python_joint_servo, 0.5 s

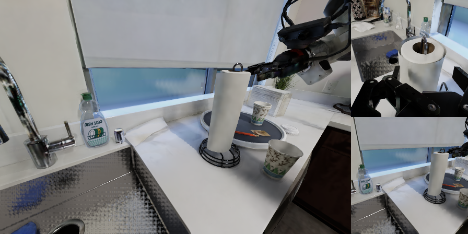R joints -2 -9 -8 -129 74 106 62, 544 126 312, 27 90 -34, 96 -29 -1, 84. Camera 233 509 352, 84 -36 -41, -38 -92 5
arm.servo_j([-0.043, -0.156, -0.140, -2.254, 1.292, 1.853, 1.082])
arm.gripper.move(0.084)

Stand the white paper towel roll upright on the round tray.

arm.servo_j([-0.001, -0.130, -0.094, -2.274, 1.356, 1.931, 1.043])
